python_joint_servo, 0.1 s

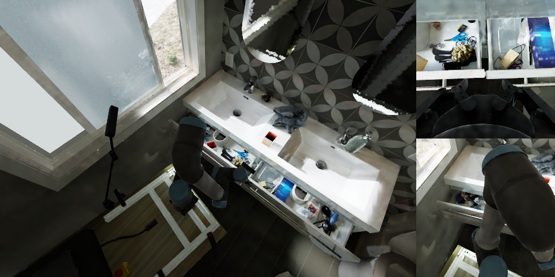R joints -239 -81 147 -167 -74 -55, 364 -205 -94, 33 0 -94, -3 -100 -1, 85. Camera -106 -306 1109, 40 35 -85, 65 -76 -1
arm.servo_j([-4.163, -1.409, 2.573, -2.917, -1.286, -0.964])
arm.gripper.move(0.085)

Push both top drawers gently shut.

arm.servo_j([-4.144, -1.370, 2.557, -2.980, -1.249, -0.934])
